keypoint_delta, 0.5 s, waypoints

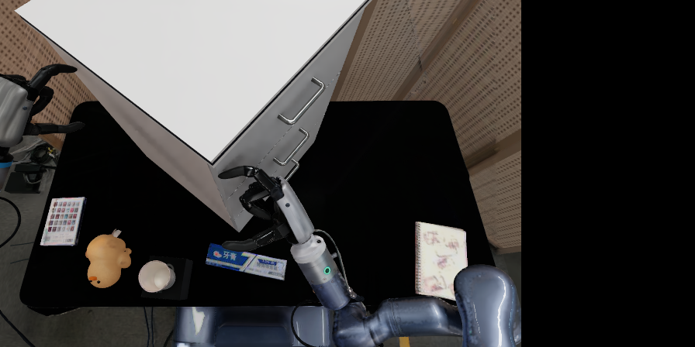R -46 403 102, -86 -43 -28, -5 -49 87, 93, tips -12 80 135, -17 157 142, -21 85 84, -35 80 71, -51 87 61. L -340 430 320, 59 58 56, 19 -77 61, 90, tips -18 82 134, -12 158 137, 6 84 83, 22 84 71, 39 90 64. Camera 886, 0 93 38, 100 -1 0

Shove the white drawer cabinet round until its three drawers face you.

R480500497501503494495503503t500500500i500501500 L498498510499501504498505494t500500500i500500500
